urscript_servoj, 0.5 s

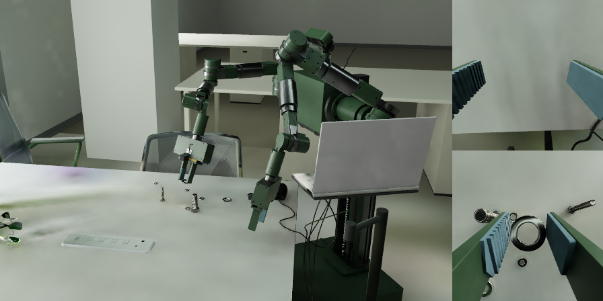R joints 3 101 -3 -52 80 69 36, 605 64 110, 36 19 -91, 49 -87 1, 36. L joints 147 -112 -54 -116 -95 -42 -49, 460 402 70, 27 -1 -96, -65 -74 -18, 86. Camera 1033 1675 827, -32 -88 -34, -94 34 0
servoj([0.0463, 1.7656, -0.0584, -0.9062, 1.3986, 1.1994, 0.6322]) # right
rq_move(149) # right
servoj([2.5674, -1.9612, -0.9347, -2.0233, -1.6646, -0.7320, -0.8613]) # left
rq_move(1) # left

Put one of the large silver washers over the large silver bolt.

servoj([0.0142, 1.9473, -0.0316, -0.6866, 1.3792, 1.1962, 0.5861]) # right
rq_move(180) # right
